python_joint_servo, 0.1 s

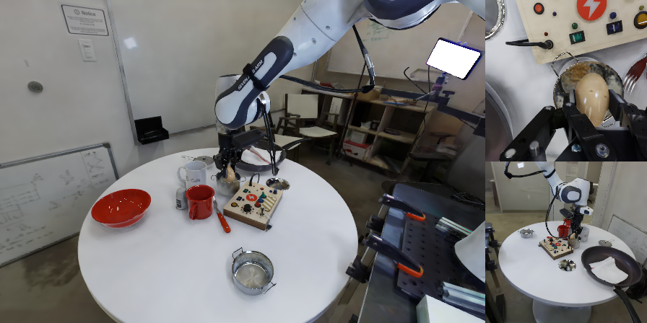R joints 0 55 1 -87 -2 140 3, 690 7 83, -3 0 -100, 3 100 0, 44. Camera 235 524 498, 54 -70 -47, -78 -62 5
arm.servo_j([-0.005, 0.954, 0.011, -1.514, -0.031, 2.441, 0.054])
arm.gripper.move(0.044)

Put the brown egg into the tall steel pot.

arm.servo_j([-0.007, 1.022, 0.011, -1.474, -0.031, 2.500, 0.053])
arm.gripper.move(0.005)
